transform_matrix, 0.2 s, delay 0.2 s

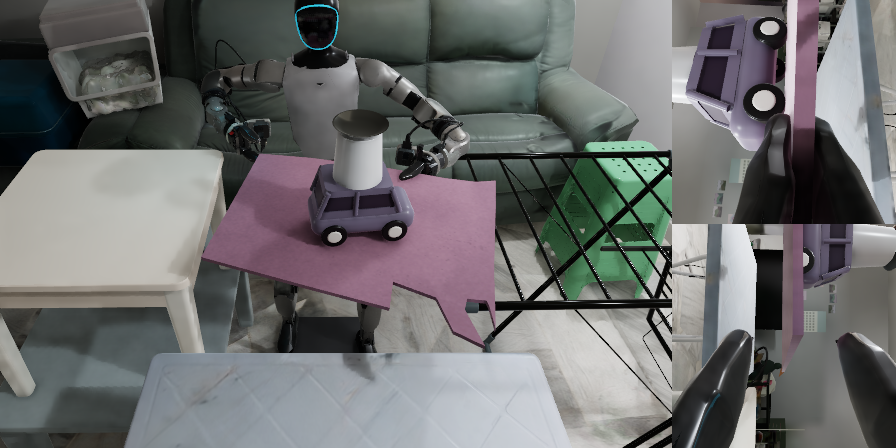R 237 -157 951, 79 61 0, 0 0 100, 47. L 363 195 953, 69 -72 2, 1 -2 -100, 8. Camera 1391 22 1651, -78 1 -63, 1 100 1
right matrix: -0.607 0.003 0.795 0.237 0.795 -0.004 0.607 -0.157 0.005 1.000 0.000 0.951; gripper: 0.047
left matrix: -0.720 0.006 0.694 0.363 -0.694 -0.018 -0.720 0.195 0.008 -1.000 0.017 0.953; gripper: 0.008

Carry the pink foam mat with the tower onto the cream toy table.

right matrix: -0.606 0.002 0.796 0.237 0.796 -0.005 0.606 -0.157 0.005 1.000 0.001 0.951; gripper: 0.046
left matrix: -0.720 0.002 0.694 0.362 -0.694 -0.026 -0.719 0.195 0.017 -1.000 0.020 0.953; gripper: 0.000
